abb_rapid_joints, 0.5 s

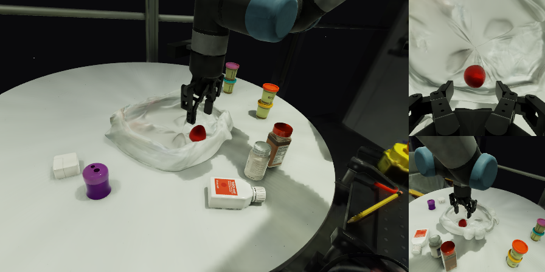R joints -191 -63 109 -136 -90 -11, 583 22 90, 0 0 -100, 0 -100 0, 62. Camera 299 457 383, 42 -70 -57, -80 -58 12
MoveAbsJ [-191.2,-63.0,108.6,-135.9,-89.9,-11.1], vmax, fine, tool0;
g_MoveTo 61.5;

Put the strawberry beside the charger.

MoveAbsJ [-191.2,-59.0,109.7,-140.9,-89.9,-11.1], vmax, fine, tool0;
g_MoveTo 61.7;
